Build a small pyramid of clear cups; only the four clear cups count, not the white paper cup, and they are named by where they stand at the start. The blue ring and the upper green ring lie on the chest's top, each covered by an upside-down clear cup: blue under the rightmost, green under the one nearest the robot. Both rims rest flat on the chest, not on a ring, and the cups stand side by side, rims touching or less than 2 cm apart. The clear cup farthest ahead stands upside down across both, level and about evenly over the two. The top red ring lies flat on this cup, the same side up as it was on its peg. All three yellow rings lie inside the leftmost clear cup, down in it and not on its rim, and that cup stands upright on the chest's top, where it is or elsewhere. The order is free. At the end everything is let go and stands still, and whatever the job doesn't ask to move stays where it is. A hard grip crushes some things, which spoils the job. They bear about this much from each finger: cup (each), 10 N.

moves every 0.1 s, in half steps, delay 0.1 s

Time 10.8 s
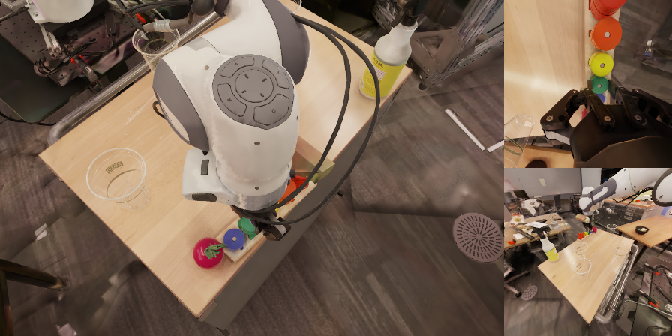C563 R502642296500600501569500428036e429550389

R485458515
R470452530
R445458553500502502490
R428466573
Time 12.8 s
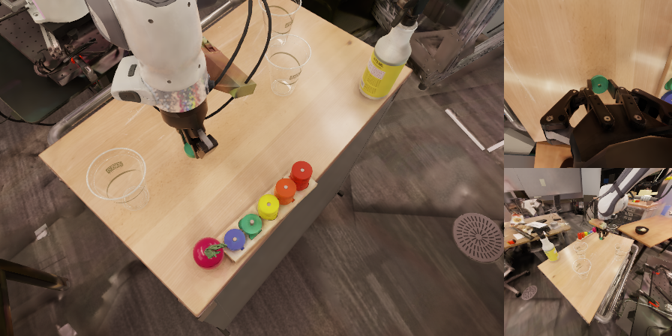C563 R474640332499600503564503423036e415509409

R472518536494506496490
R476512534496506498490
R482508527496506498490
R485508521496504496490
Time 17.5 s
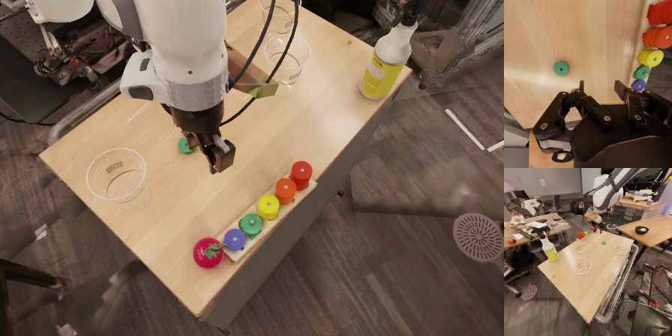C563 R482630319496600493565497424062e419512409

R542490401491494519500
R540490401491494519500
R540492401491496519500
R536494406491496519500
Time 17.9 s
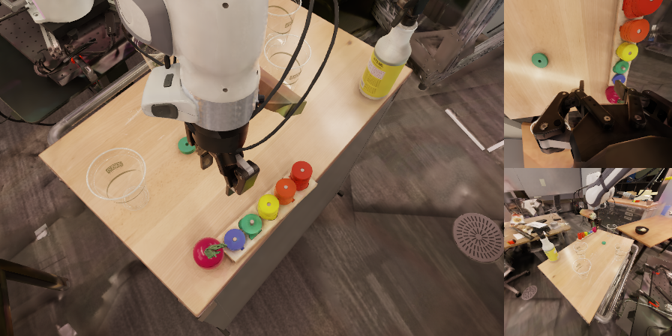C563 R489626307492599490567498425062e424520404

R531498414491496517500
R522504431493496514500
R514516439495496514500
R507524445495496512500
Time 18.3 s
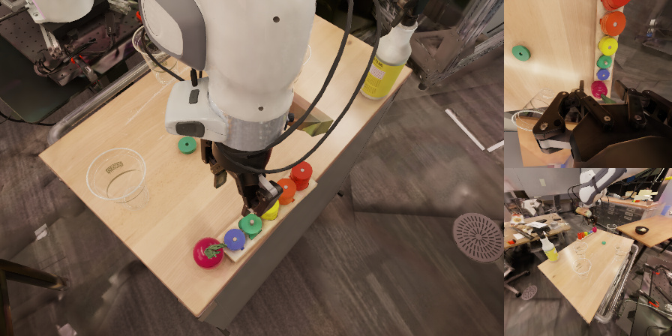C563 R494623298488598487568498426062e429530399

R503526448495496512500
R497526452497496510500
R493524458497496510500
R490524465498496508500
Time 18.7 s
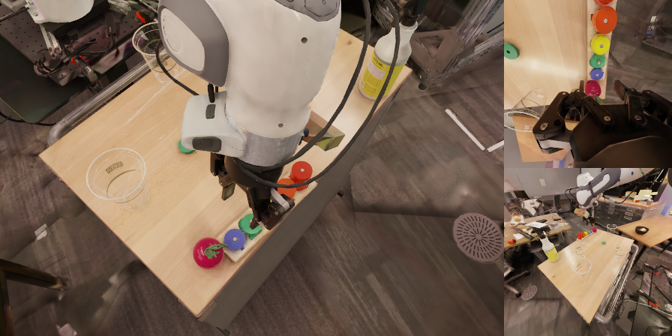C563 R497625294486598485568498427062e431538396

R486526469498498508500
R482528473498498508500
R481528477498498508500
R479522479498498508500
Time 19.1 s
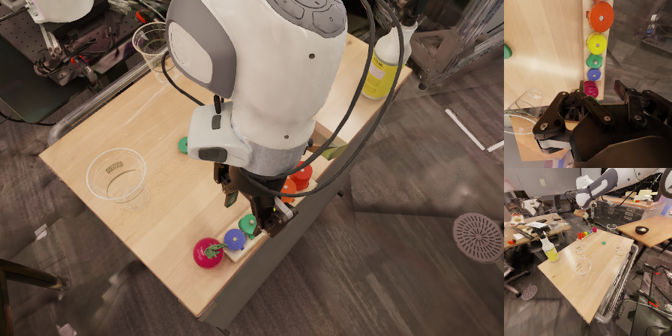C563 R498627292485598484568498427062e432542395

R481516481498498506500
R481512481498498506500
R481510481498498506500
R481510481498498506500
R481512481498498506500
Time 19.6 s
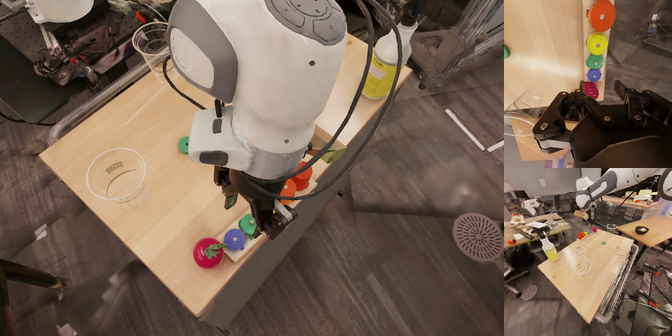C563 R498628292485597484568499427062e432543394

R483512485
R490510493
R498504498
hold
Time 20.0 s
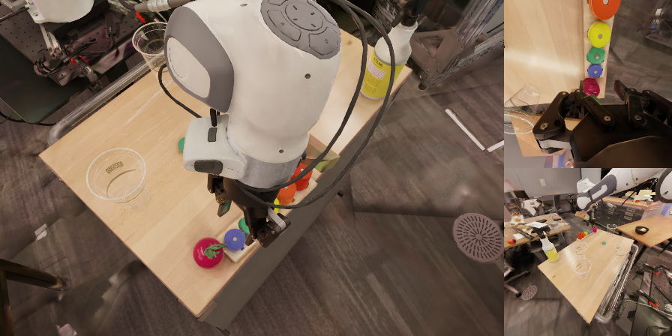C563 R495630289482597483568500427062e432545393

R504496504
R502496504
hold
hold
